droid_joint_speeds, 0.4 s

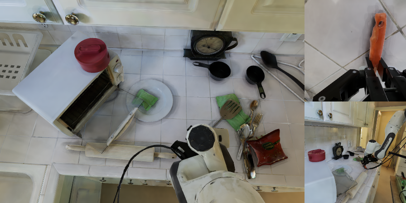R joints -16 8 -11 -148 -40 171 63, 462 -203 17, 20 -24 -95, 76 65 0, 14. Camera 261 16 887, 41 -3 -91, -8 -100 -1

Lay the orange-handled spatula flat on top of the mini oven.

[0.10, -0.51, 0.14, -0.01, 0.56, -0.50, -0.48, 1.00]
